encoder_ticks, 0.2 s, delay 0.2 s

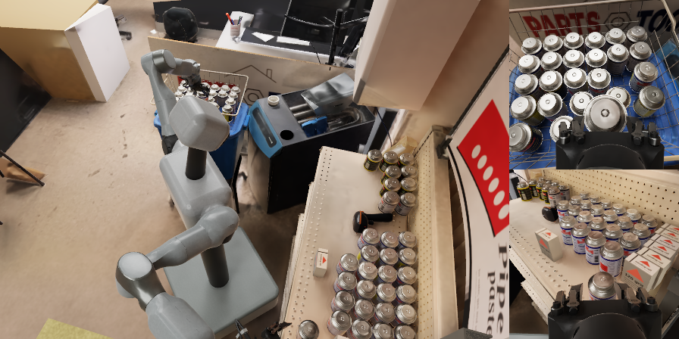R joints 7 -78 -49 91 75 -13 -82, 38 -629 153, 79 6 -61, 7 -100 0, 52. L joints 71 43 19 -85 -153 29 -2, 316 750 -79, 26 30 -92, 72 -69 -2, 66. Camera -179 -770 1267, 29 53 -80, 87 -49 0
2125,1164,1494,3083,2899,1902,1116,52,2861,2535,2259,1077,304,2376,2028,66

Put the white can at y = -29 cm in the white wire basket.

2116,1162,1481,3065,2901,1908,1120,52,2895,2518,2232,1099,282,2380,1999,25
